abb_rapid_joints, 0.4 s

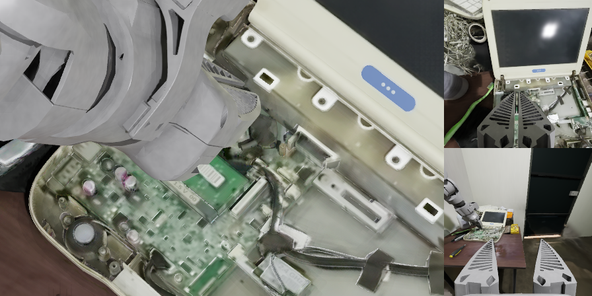R joints -143 4 9 -168 4 -24 7, 361 -263 213, 94 0 -34, 1 -100 3, 119. L joints -32 -25 -165 -50 158 27 -2, 722 61 44, 45 -7 -89, -15 -99 0, 5. Camera 447 -143 804, 30 23 -93, 60 -80 -1
T_ROB_R: MoveAbsJ [-143.3,3.6,9.3,-167.5,3.9,-23.7,6.5], vmax, fine, tool0;
T_ROB_R: g_MoveTo 118.6;
T_ROB_L: MoveAbsJ [-32.3,-25.2,-164.6,-49.9,157.6,27.5,-2.2], vmax, fine, tool0;
T_ROB_L: g_MoveTo 4.7;

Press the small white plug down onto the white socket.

T_ROB_L: MoveAbsJ [-32.5,-25.3,-164.6,-50.3,157.7,27.7,-2.4], vmax, fine, tool0;
T_ROB_L: g_MoveTo 19.7;
